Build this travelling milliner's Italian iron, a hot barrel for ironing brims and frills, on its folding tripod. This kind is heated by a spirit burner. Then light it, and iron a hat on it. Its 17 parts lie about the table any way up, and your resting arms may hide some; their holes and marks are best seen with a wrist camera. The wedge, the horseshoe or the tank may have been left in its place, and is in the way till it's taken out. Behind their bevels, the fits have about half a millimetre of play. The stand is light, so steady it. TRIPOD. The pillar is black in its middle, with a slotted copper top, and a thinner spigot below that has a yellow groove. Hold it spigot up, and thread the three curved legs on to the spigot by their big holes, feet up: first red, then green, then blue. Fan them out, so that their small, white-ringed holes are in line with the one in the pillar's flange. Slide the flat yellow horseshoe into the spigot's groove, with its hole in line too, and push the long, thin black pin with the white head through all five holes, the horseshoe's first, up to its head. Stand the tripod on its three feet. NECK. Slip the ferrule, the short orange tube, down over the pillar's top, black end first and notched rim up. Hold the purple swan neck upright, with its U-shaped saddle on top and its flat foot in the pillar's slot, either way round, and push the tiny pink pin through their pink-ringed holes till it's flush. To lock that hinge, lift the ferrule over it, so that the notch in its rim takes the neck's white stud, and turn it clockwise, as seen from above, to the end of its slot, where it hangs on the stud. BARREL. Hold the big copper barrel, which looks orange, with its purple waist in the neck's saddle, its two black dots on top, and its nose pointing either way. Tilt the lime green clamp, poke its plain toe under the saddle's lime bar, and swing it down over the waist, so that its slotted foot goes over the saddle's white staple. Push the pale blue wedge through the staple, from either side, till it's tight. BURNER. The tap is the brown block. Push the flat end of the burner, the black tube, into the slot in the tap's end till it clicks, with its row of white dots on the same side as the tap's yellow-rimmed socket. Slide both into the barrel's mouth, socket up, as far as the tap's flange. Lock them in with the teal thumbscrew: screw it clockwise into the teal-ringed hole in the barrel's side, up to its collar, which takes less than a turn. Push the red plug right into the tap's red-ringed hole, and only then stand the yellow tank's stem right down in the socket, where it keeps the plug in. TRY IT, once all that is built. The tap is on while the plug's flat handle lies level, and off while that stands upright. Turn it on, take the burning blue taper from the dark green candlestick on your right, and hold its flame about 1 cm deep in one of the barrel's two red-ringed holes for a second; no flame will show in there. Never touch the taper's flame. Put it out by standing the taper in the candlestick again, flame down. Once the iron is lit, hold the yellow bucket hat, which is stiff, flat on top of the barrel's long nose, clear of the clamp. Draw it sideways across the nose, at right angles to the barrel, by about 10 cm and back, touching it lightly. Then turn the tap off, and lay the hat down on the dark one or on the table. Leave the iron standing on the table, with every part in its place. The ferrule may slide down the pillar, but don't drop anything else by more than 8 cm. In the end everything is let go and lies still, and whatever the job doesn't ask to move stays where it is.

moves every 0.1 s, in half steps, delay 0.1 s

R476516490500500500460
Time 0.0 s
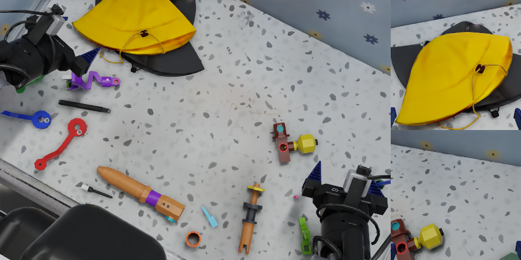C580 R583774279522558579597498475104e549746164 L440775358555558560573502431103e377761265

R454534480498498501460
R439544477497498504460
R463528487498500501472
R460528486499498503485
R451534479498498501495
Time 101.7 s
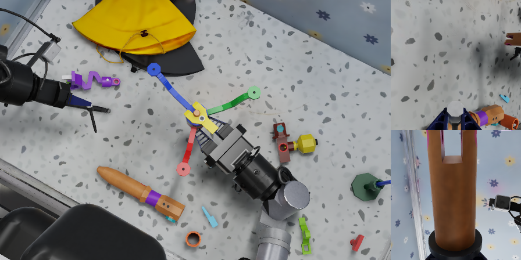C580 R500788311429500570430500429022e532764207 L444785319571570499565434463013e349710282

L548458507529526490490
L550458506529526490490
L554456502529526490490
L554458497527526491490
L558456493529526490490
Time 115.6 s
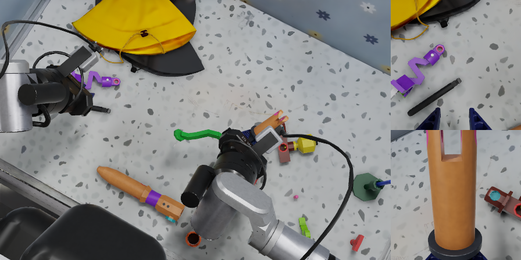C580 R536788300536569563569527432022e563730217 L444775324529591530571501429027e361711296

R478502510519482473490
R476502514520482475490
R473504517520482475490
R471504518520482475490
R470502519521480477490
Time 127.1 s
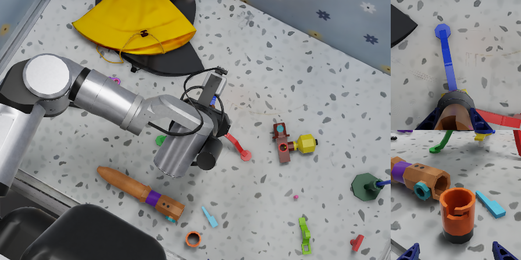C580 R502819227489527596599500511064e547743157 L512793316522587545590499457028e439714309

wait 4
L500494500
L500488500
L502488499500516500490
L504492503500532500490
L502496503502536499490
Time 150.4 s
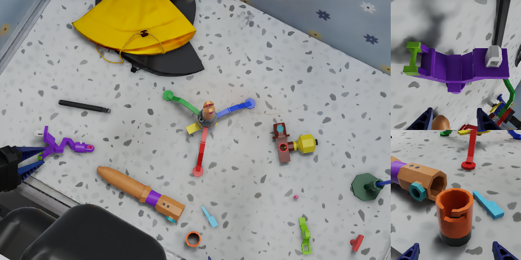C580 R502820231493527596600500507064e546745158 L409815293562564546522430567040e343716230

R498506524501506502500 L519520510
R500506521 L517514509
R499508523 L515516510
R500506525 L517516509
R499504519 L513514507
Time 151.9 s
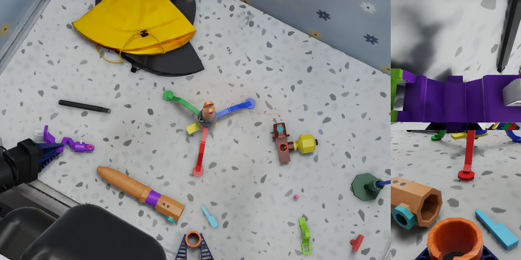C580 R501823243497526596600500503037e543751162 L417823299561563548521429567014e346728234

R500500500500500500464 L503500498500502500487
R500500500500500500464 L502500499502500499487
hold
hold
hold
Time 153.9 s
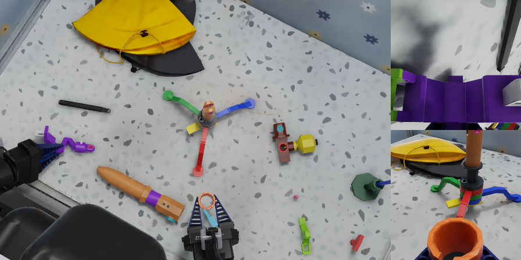C580 R509792268487528595599500513038e562732168 L417823299561563548521428566014e346729234

R514442582504490500490
R510452570504490500490
R510462563502492499490
R508472539
R504474539502494499490
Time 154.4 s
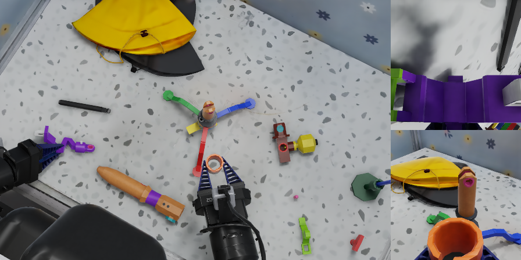C580 R513780286480527594598500521038e568725180 L417823299561563548521428566014e346729234

R503474554500492500490
R508460567503492498490
R504476539
R500476541502494499490
R495476556500492500490
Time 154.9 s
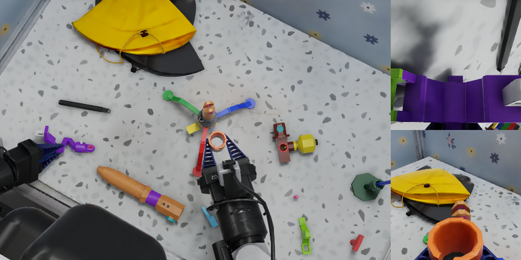C580 R514774298474527593596501526038e571721189 L417823299561563548521428566014e346729234

R496468562503490498490
R497482539502494499490
R495492532500496500490
R489496534500494500490
R491494533502494499490
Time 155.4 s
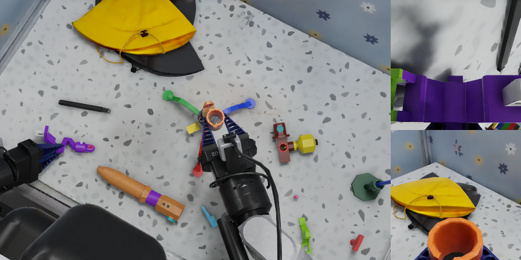C580 R512769309469526591595501532038e571719197 L417823299561563548521428566014e346729234

R494496526500494500490
R496498521
R496498518501498502490e496510509
R493498513501496502490e497510506
R498498513
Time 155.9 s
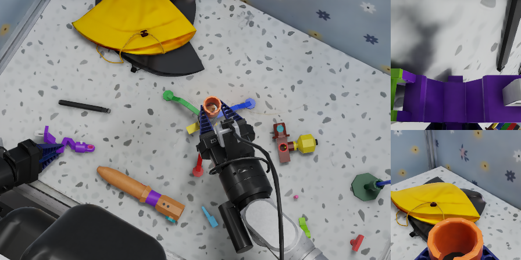C580 R511768315465526590593501536038e571720202 L417823299561563548521428566014e346729234

R496498514
R493498513500496500490
R496500509
R501500506
hold
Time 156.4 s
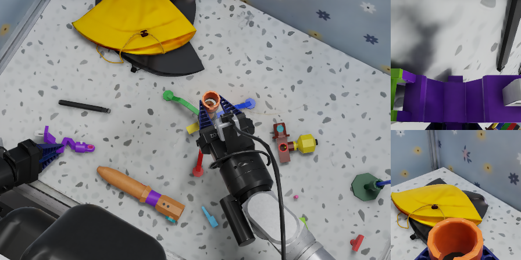C580 R510768317463526589593501538038e570720204 L417823299561563548521428566014e346729234

hold
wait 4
R500504500
R500510500
R499516498
R499516498
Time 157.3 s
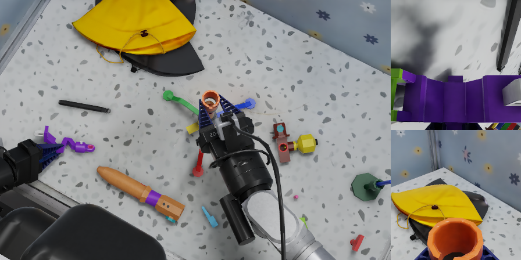C580 R510769318463525589593501538038e570721204 L417823299561563548521428566014e346729234

R500510500
R502504499
hold
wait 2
R502508499
R500512500
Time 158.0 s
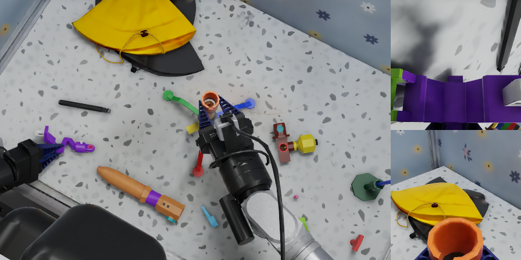C580 R510771318463525589593501538038e569723204 L417823299561563548521428566014e346729234

R500514500
R500512500
R500514500
R500512500
R500512500
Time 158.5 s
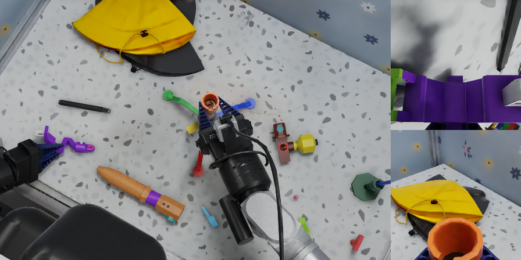C580 R510774318463526589593501538038e569725204 L417823299561563548521428566014e346729234

R500514500
R500512500
R500512500
R500514500
R499514498
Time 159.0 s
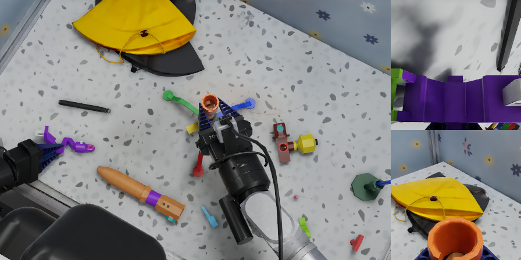C580 R510777318463526589593501538038e568728203 L417823299561563548521428566014e346729234

R500512500
R500512500
R500512500
R500512500
R500514500
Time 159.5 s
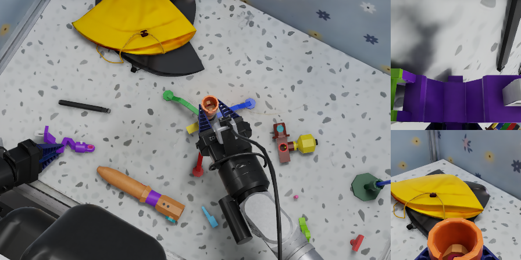C580 R510780318463526589593501538038e567731202 L417823299561563548521428566014e346729234

R500514500
R500500500
R500500500
hold
R500506500
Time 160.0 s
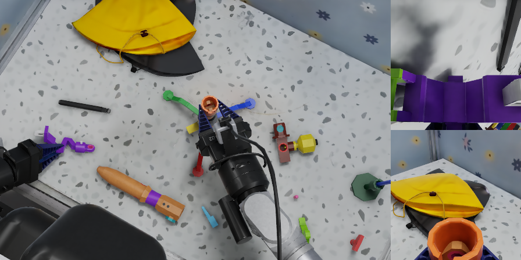C580 R510781318463526589593501538038e566732202 L417823299561563548521428566014e346729234

R500500500500500500518
R500500500500500500518
R500500500500500500515
hold
hold
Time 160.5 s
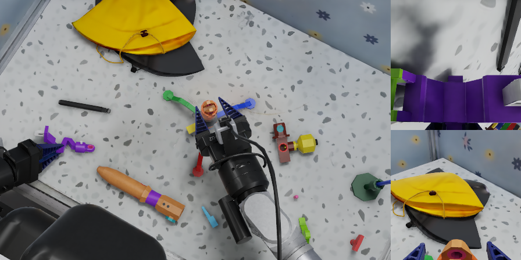C580 R510781318463526589593501538054e566732202 L417823299561563548521428566014e346728234

hold
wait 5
R510494474 L502470499500502500490
R521486447 L504440500
R526484437 L508424502501504497490
R514488460 L507450501
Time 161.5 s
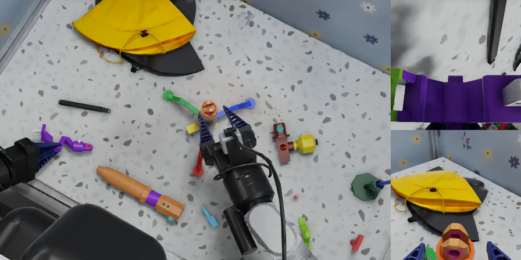C580 R513780311463526589593501538054e568730196 L417816299561563548522428566014e344723235

R523504464496510497481 L518464504506512494490
R539512455493518492481 L532460505512522489490
R534516455492516493489 L530464508513520490490
R535522460489518492500 L533472509512522489490
R545530458485524490500 L542470509514528488490
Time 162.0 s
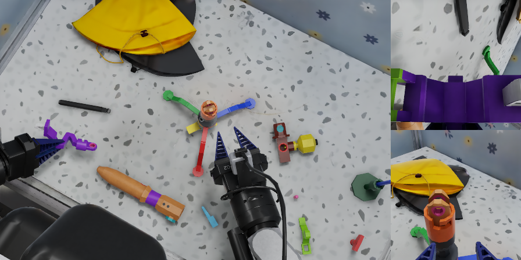C580 R523782299478533592597498524036e570724187 L424806299574554541525422557014e342720238

R528520473492516493500 L527480508509518492490
R526518474489514492500 L529480507511520491490e504522516
R544530464480522488500 L540474505514528488490e508530526
R528516477488514491500 L529480511510518490490
R524516477487512493500 L528480509512518493490
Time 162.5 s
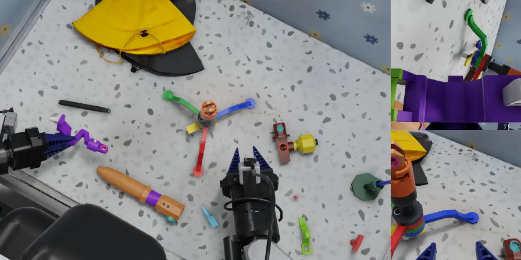C580 R532788292495544589599493509036e571720186 L431801300584544531528415544014e343724243

R542528465476518490500 L541474507516528491490
R548530459472518491500 L549468509517534490490
R547526462470516492500 L547470510518532492490
R550528463468512493500 L548468507518532492490
R549526465469510494500 L550468506519534494490
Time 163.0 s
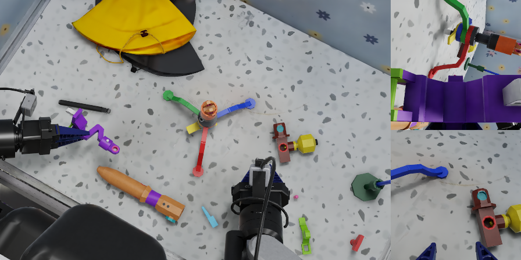C580 R543796282511565575599487496036e573714189 L441794302593534514530408524014e345729254

R553528463467510498500 L548468507520534495490
R551526464466506501500 L548468507521532497490
R552524466468502504500 L550468506522532499490
R552526466467502507500 L550466506522532499490
R557526466468500509500 L551466508523530501490
